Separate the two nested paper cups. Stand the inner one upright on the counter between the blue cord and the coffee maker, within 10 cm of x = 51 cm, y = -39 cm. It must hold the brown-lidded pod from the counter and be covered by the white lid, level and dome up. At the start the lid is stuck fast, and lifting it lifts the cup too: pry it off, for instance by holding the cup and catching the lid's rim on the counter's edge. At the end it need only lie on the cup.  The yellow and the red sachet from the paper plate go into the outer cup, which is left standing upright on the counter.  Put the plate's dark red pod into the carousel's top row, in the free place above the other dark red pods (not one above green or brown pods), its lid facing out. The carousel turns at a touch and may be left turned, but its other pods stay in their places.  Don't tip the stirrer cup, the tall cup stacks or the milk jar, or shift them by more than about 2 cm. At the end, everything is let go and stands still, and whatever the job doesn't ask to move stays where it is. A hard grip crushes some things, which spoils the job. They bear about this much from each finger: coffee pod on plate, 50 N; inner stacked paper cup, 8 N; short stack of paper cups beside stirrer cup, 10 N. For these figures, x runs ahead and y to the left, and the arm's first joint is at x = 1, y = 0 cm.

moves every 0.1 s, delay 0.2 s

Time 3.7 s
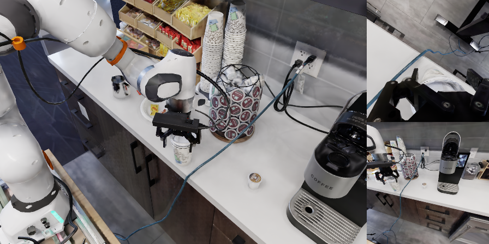C543 R493690412496598482403500523088e410554382

R503502501
R502500501
R502499502
R502499501
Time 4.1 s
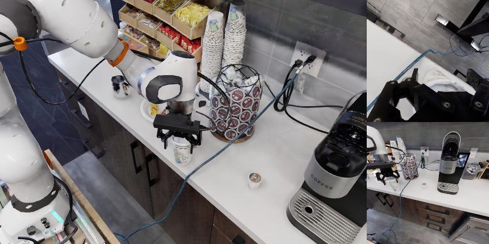C543 R494691411496598482403500523088e411555382

R502499500
hold
hold
hold
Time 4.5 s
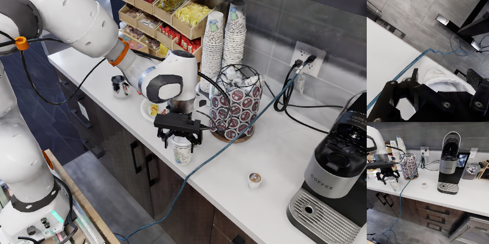C543 R494691412496598482403500523088e411555383

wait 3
R500502502
R501504504
R501505506
R502505508
R502504509
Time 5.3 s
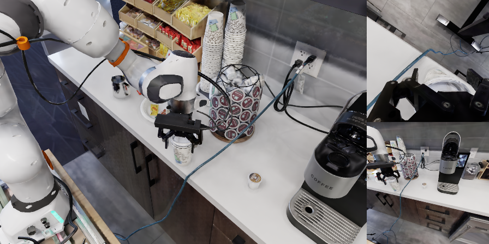C543 R495692412496598481403500522088e412555383

R502503510
R501502508
R500502507
R500501505
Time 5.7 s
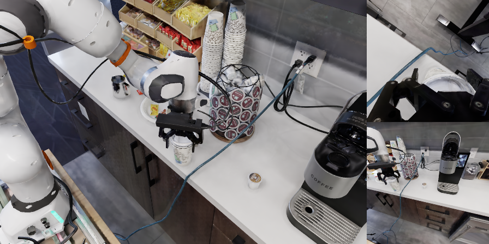C543 R495693413496598481402500521088e413556385

R499501504
R499501504
R499501504
R499501504
R499501504
